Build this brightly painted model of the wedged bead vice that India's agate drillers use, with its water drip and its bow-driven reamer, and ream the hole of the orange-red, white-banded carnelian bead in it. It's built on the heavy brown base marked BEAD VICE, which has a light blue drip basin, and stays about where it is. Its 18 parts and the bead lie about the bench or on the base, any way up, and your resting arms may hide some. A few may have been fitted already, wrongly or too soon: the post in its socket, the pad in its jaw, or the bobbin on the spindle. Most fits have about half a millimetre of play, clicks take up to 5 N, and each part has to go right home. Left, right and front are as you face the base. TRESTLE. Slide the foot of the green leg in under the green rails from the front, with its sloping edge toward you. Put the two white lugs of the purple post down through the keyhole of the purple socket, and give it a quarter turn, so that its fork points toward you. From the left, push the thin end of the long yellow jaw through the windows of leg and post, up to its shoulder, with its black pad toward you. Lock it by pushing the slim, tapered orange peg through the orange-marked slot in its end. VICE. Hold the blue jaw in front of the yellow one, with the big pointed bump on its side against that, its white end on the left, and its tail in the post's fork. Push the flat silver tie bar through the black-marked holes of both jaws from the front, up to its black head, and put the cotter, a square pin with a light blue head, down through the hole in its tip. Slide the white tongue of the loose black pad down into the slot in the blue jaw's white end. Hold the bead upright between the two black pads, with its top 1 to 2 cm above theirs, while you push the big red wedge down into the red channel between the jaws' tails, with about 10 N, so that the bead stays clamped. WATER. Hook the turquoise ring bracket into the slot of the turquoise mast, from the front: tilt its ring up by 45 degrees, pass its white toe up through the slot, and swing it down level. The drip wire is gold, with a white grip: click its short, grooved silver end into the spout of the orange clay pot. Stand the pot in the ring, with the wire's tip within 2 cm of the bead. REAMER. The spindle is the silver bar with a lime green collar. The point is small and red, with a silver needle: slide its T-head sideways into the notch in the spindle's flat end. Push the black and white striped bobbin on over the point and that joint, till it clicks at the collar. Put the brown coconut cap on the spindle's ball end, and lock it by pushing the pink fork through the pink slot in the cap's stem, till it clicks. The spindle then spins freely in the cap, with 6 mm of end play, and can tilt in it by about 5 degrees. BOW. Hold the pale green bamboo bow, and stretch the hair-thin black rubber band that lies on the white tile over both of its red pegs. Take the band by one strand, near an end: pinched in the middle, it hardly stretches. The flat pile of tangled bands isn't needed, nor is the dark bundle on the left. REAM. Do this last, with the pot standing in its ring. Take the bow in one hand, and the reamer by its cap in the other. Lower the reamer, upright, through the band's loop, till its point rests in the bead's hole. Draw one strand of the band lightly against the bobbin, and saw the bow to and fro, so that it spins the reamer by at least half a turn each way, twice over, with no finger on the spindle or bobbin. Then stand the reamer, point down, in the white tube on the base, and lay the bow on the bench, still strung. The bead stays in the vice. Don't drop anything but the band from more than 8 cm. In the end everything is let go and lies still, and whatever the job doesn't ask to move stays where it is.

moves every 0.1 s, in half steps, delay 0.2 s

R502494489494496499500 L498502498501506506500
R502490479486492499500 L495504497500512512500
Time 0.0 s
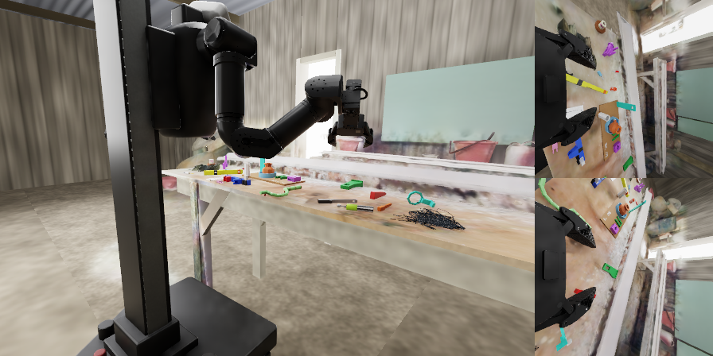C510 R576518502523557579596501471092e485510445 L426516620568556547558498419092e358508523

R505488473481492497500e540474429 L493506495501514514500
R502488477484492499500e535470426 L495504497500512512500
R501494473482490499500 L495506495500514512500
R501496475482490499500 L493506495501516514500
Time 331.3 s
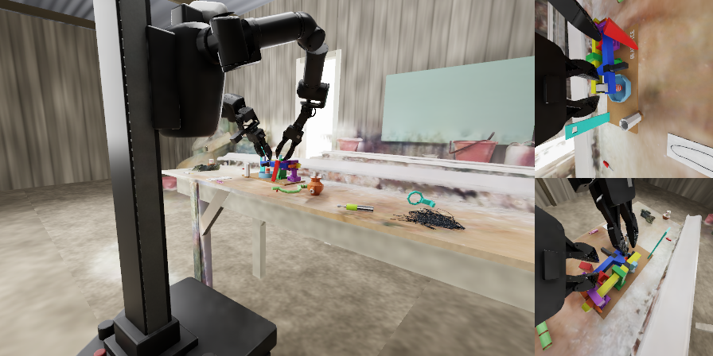C510 R514536575457586529588547491023e536421499 L499538601540585533435501576038e392472596

R503504495
R503504495
R503504495
R503504495
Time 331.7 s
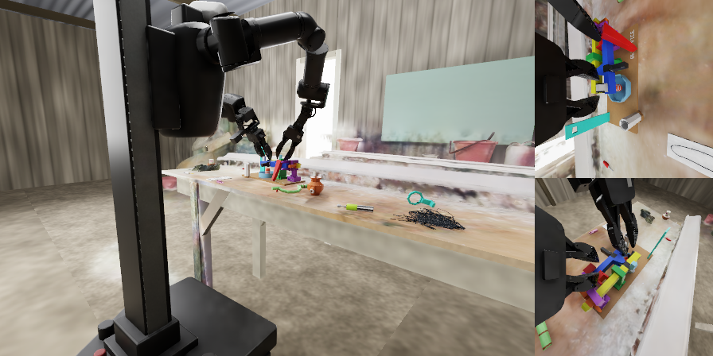C510 R514536575457586529588547491024e536421499 L499538601540585533435501576038e392472596

R503504495
R503504495
R503504495
R503504495
R503504495
R503504495
R503504495
R503504495
R503504495
R503504495
R499492496499486496500
R497482496501470494500
R498482498500466492500
R494488501501466494500
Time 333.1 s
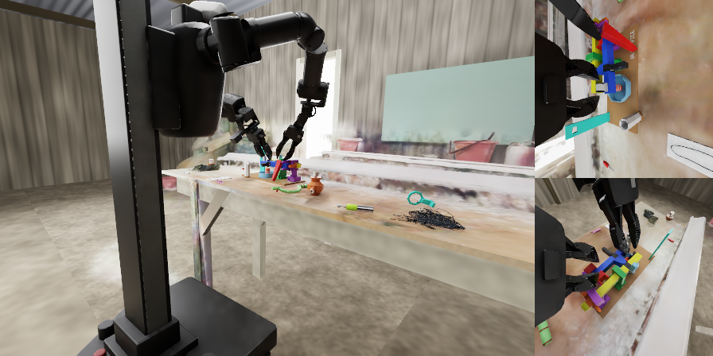C510 R514536574457586526589545497024e535420500 L499538601540585533435501576038e392472596

R492494500499466494500
R493496497499466494500
R491498496501464494500e490506514
R493498497500466492500e494508509
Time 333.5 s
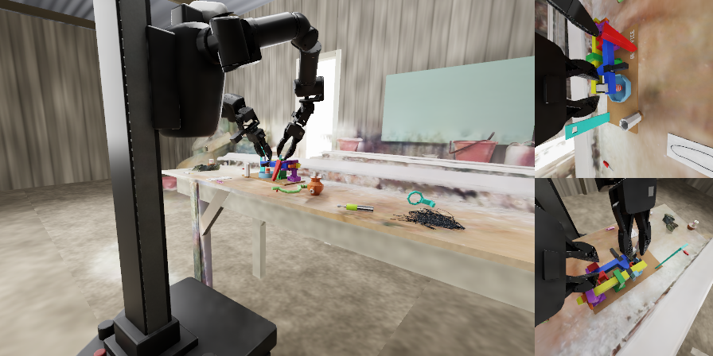C510 R515534573457589515589540520026e531419505 L499538601540585533435501576038e392472596

R486496501499466496500
R486496501499466496500
R489498498501466494500
R495498493501466494500
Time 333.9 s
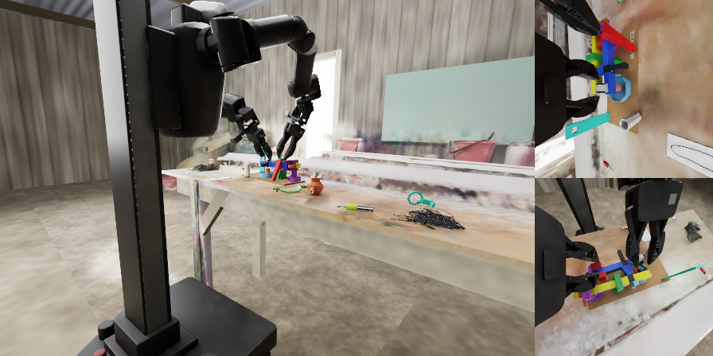C510 R515535572460592504584535542026e528420508 L499538601540585533435501576038e392472596

R493496493499466494500e495506507
R493498493499466492500e497508505
R484496503500480500500
R484496501500494502500
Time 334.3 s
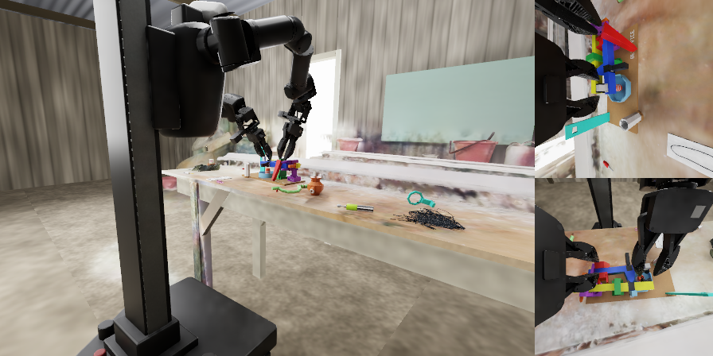C510 R517535570467594495573529562026e526420511 L499538601540585533435501576038e392472596

R490498502
R490496500
R490494502
R490494502
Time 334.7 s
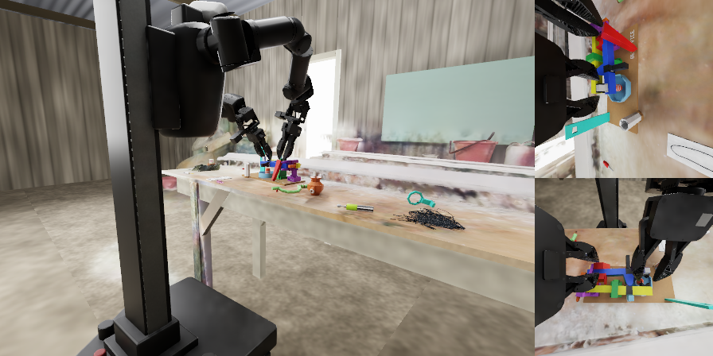C510 R516535570468594493570529566026e526420511 L499538601540585533435501576038e392472596

R494496501
R496498501
hold
hold
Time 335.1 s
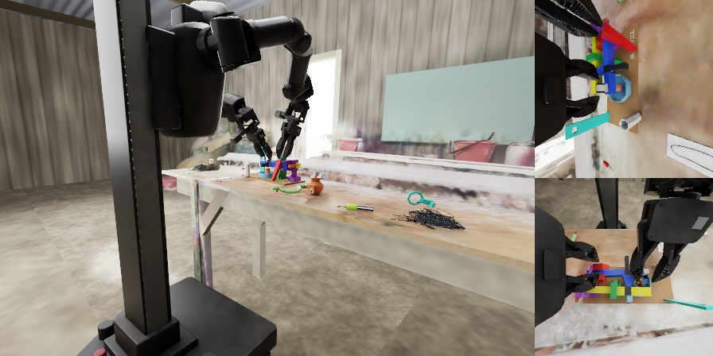C510 R515535571467594493570529566026e526420511 L499538601540585533435501576038e392472596

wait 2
R498504498
R498508498
R498510498
R498510498
R496508499e514518489
R496510499e518520488
R492510501
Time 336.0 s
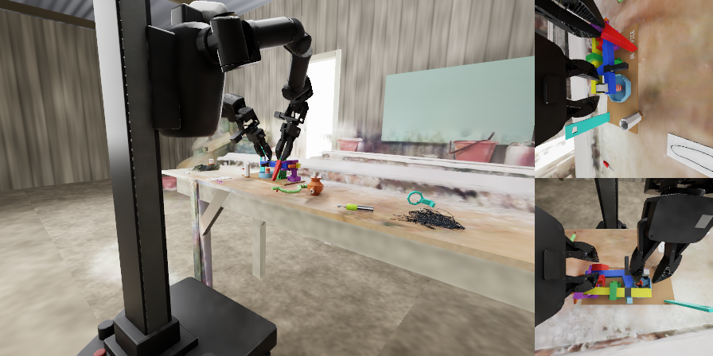C510 R514536570468594493570529566026e526421511 L499538601540585533435501576038e392472596

R496510499
R500506498
R500504500
hold
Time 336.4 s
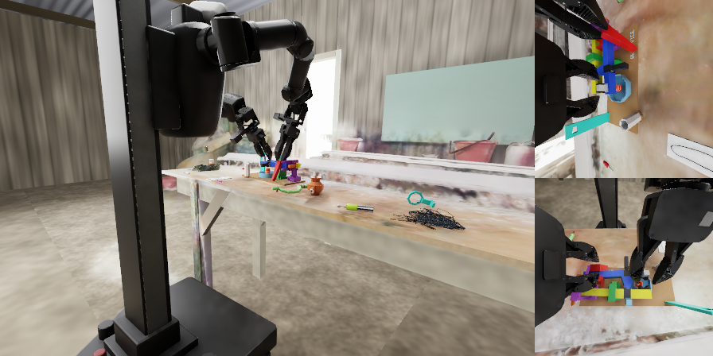C510 R513537570467594493569529566026e528424510 L499538601540585533435501576038e392472596

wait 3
R502502500502502498481
R502500500502502498481
R500498498500500500486
R502498500500500500491
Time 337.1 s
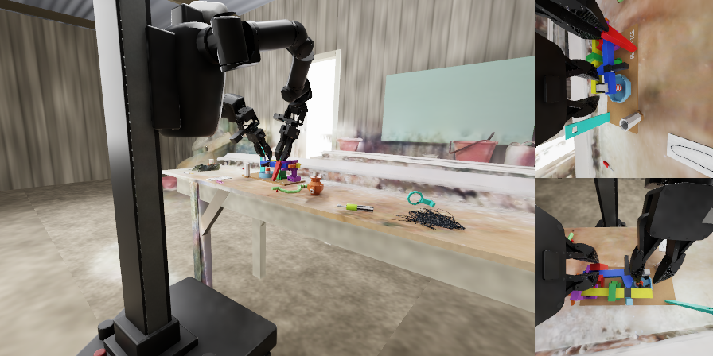C510 R513538570468594494570528565019e528424510 L499538601540585533435501576038e392472596

R500500500500500500491
R500500500500500500491
hold
hold
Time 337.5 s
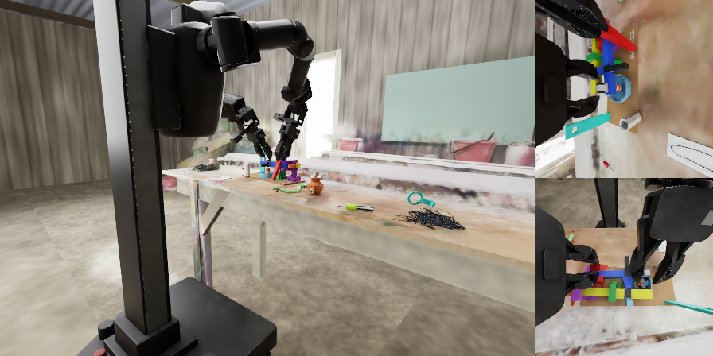C510 R513538570467594493570529566017e528423510 L500538601540585533435501576038e392472596

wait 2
R500498498
R500496498
R503498495
R505500493
R506500491e514508485
R506500491e515510485
R499502494
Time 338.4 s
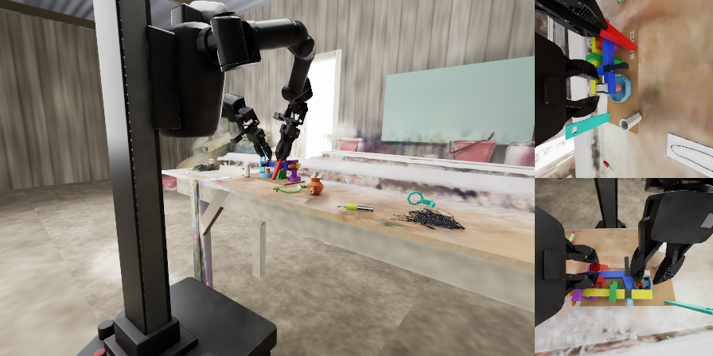C510 R514537569468594494570528566017e529423509 L500538601540585533435501576038e392472596

R499502496
hold
hold
hold
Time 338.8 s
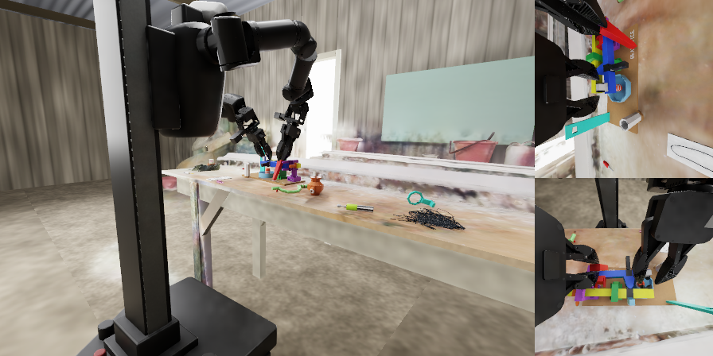C510 R514537569467594494570528566017e530424507 L500538601540585533435501576038e392472596

hold
R496490499 L495490497
R491480498 L490480492
R488472500 L490472490
R488470502 L490472490498498498500
R488470502 L490472492
